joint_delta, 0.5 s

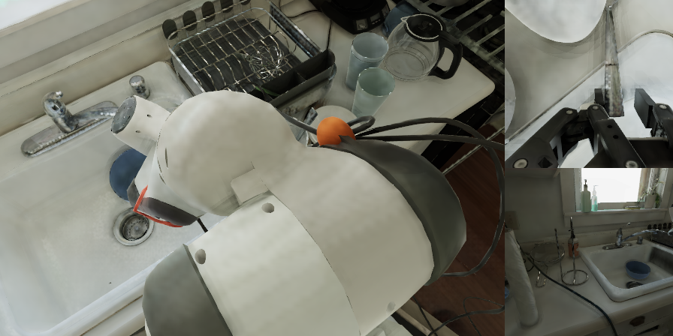R joints -7 6 -13 -139 -35 126 -27, 363 -239 33, -35 -38 -86, -57 81 -13, 32. Camera 106 34 816, 28 -36 -89, -78 -63 0

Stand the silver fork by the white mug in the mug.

R492505501492483524510468
